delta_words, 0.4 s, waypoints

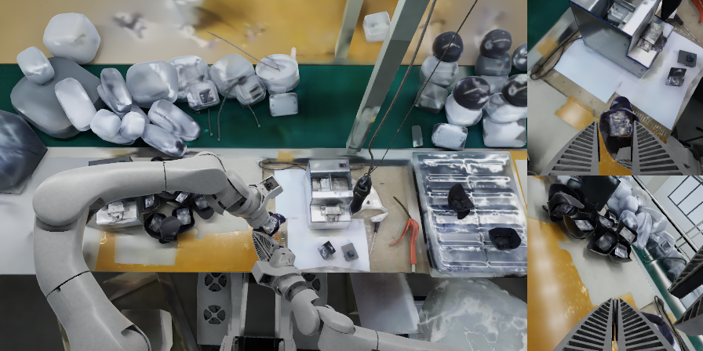R -16 1164 307, -44 49 75, 43 -62 66, 3. L 15 1099 351, 27 95 14, 57 -4 -82, 45. Camera 1263, 0 92 40, 100 0 0

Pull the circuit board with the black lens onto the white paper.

R right 2 away 2 tipaway 0 close 3 L right 10 down 57 near 4 tipnear 3 cw 2 tipright 1 close 1
